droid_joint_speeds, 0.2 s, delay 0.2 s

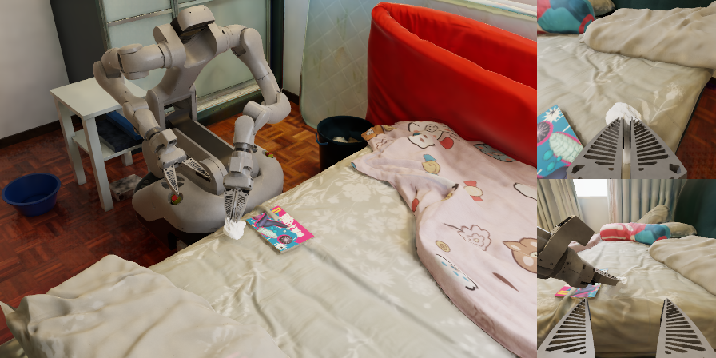R joints -127 4 9 -162 6 -17 5, 340 -269 539, 93 -2 -37, -2 -100 -1, 119. L joints 17 10 53 -108 -56 64 29, 511 -236 471, 49 -59 -64, -77 -64 1, 11. Camera 1585 -1026 1550, -62 55 -56, 66 75 0

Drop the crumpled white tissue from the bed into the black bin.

[0.00, 0.00, 0.00, 0.00, 0.00, 0.00, 0.00, 0.01, 0.26, 0.76, -0.28, -0.74, -0.60, -0.25, 0.40, 1.00]
